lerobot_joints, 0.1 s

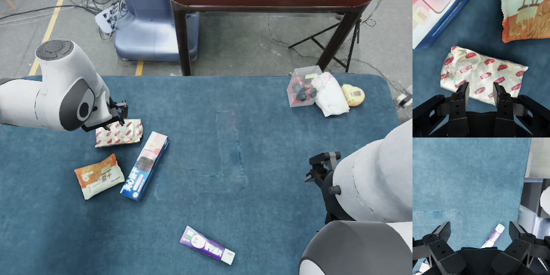R joints 0 -42 1 -153 0 112 44, 329 -248 324, 1 -2 -100, -100 -3 -1, 85. L joints 12 33 -15 -108 13 139 105, 635 229 77, 0 0 -100, -34 94 0, 35. Camera 282 -47 770, 39 -2 -92, -5 -100 0
{"right_j1.pos": -0.5, "right_j2.pos": -41.6, "right_j3.pos": 1.1, "right_j4.pos": -153.0, "right_j5.pos": -0.2, "right_j6.pos": 111.9, "right_j7.pos": 43.9, "right_grip.pos": 100, "left_j1.pos": 11.7, "left_j2.pos": 33.4, "left_j3.pos": -14.7, "left_j4.pos": -107.5, "left_j5.pos": 12.6, "left_j6.pos": 139.2, "left_j7.pos": 104.8, "left_grip.pos": 42}

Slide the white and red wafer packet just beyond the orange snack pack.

{"right_j1.pos": -0.5, "right_j2.pos": -41.6, "right_j3.pos": 1.1, "right_j4.pos": -153.0, "right_j5.pos": -0.2, "right_j6.pos": 111.9, "right_j7.pos": 43.9, "right_grip.pos": 100, "left_j1.pos": 11.6, "left_j2.pos": 34.4, "left_j3.pos": -14.4, "left_j4.pos": -107.2, "left_j5.pos": 12.8, "left_j6.pos": 139.9, "left_j7.pos": 104.8, "left_grip.pos": 42}
